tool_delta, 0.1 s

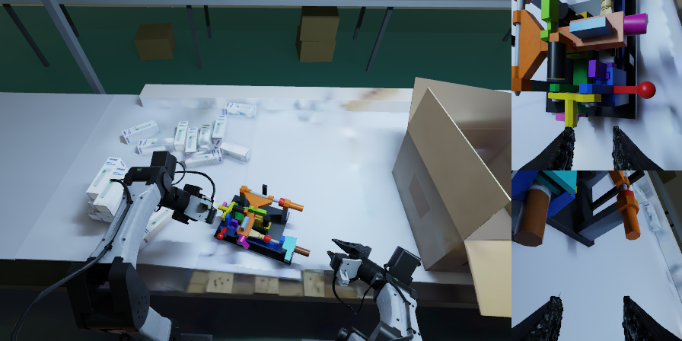R 226 751 306, -61 34 72, 28 -75 60, 41. L -144 674 384, 57 81 15, -33 39 -86, 27. Camera 872, -1 78 62, 100 1 0

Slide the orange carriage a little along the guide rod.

R498507498500498498501 L500501500500500500499
